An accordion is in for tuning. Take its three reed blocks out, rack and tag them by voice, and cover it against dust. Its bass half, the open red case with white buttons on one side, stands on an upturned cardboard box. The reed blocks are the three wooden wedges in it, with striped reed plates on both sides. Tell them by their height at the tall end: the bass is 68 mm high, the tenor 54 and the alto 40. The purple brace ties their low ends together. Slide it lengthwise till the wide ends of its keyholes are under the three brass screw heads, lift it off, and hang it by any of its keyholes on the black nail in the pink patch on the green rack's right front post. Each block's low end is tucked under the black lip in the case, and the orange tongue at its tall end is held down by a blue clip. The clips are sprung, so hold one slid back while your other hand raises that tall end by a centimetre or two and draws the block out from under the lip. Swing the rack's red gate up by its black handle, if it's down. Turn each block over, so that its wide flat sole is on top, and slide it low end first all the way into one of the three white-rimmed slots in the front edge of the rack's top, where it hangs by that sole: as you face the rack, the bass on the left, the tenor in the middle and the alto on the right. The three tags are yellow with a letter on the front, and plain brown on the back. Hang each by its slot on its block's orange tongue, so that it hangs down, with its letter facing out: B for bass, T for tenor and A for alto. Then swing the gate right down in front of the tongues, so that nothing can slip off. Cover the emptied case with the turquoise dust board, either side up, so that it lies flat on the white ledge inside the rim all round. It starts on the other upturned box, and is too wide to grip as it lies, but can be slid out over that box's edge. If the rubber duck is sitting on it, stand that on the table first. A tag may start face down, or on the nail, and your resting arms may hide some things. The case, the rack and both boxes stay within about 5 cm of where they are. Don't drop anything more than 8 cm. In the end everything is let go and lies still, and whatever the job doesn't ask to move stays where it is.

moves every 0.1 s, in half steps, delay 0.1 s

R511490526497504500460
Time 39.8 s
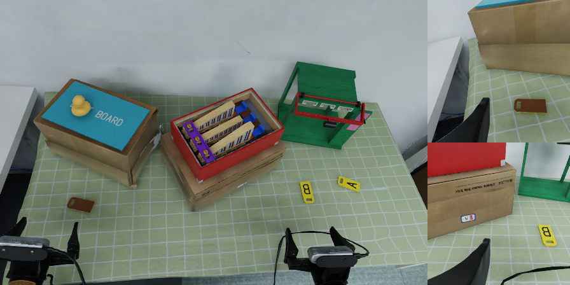C559 R572671294498537593600498503101 L421672296496537593597522495100

R519480553493508499460
R525468570496512499469
R529458581503512497488
R530458585504512496500
R530464585506510497500
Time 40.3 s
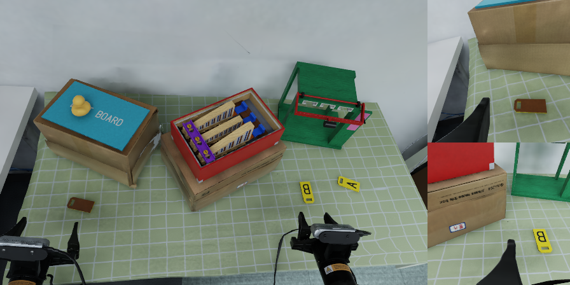C559 R576668305504543590600499496055 L421672296496537593597522495100

R532466587508510497500
R532470587510508498500
R530472585510508498500
R529474587511506500500
R530476588511506497500
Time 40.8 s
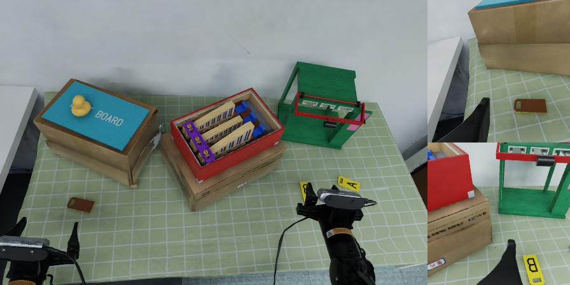C559 R582663322511540591599498489055 L421672296496537593597522495100

R530478585511506500500
R530480585514504499500
R533484585516504501500
R530482580517502499500
R521484557513502498500
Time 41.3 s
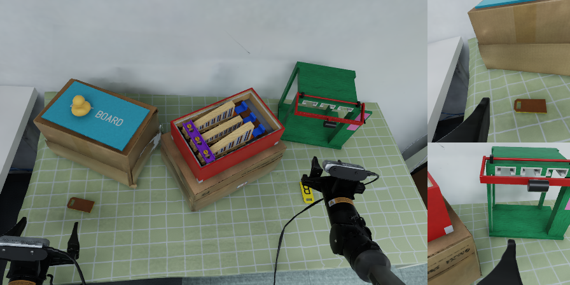C559 R587661337514535593599500485055 L421672296496537593597522495100

R517486549510500498500
R516490545510500498500
R517492543508500500500
R514492538508500500500
R511492532508500500500
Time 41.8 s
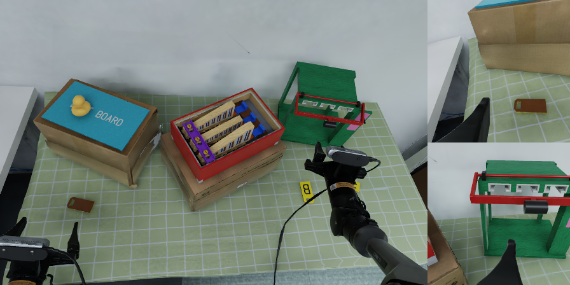C559 R591660347515529595599501484055 L421672296496537593597522495100

R508492527507500498500
R508492524507500498500
R509494522507500498500
R511494524506500500500
R511494521
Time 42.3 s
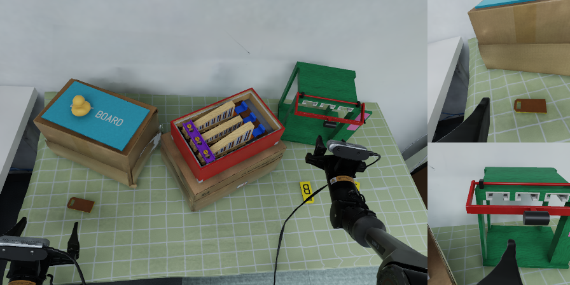C559 R592659351515526595599501484055 L421672296496537593597522495100

R506496517
R503498511
R503498508
R503498506
R503498506
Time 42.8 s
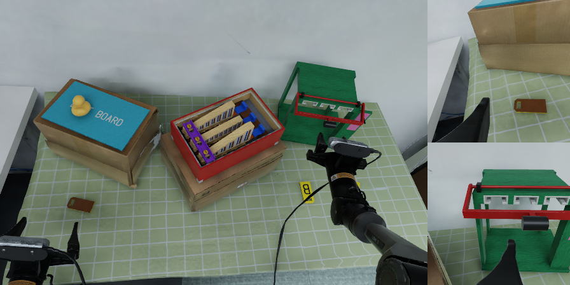C559 R593659352515525596599502484055 L421672296496537593597522495100

R502498504
R502498504
hold
hold
hold
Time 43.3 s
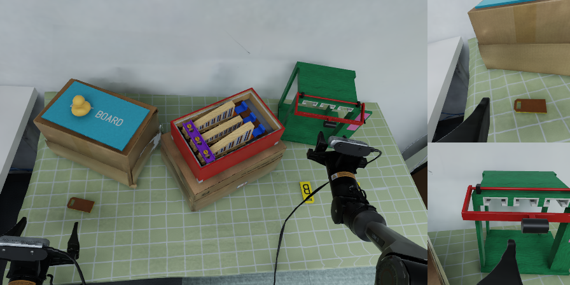C559 R593659353515525596599501484055 L421672296496537593597522495100

hold
R501502517
R500504533
R502504540
R500506535
R498506523
R498506517
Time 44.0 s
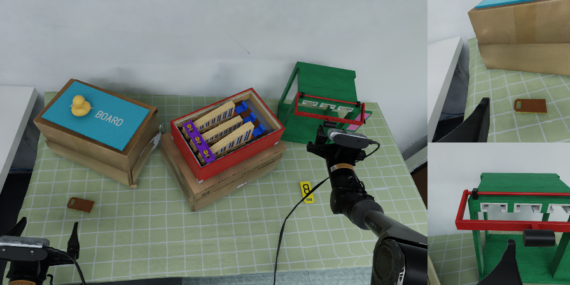C559 R594660360515524596599501484055 L421672296496537593597522495100

R498504514
R498504517
R498506517
R498506517
R498506517
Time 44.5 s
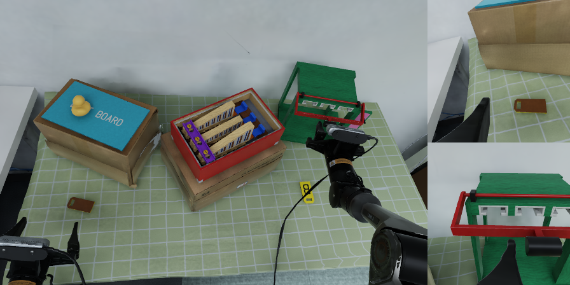C559 R594661363515524596599501484055 L421672296496537593597522495100

R498504511
R496504504
R496504502
R494502500
R494502500500500500470
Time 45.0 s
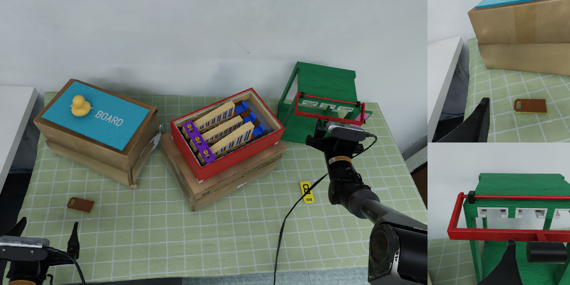C559 R595661364515524596599501484055 L421672296496537593597522495100

R494502500500500500470
R497502500500500500484
R499502499500500500495
R499502499500500500495
hold
R499502499500500500506
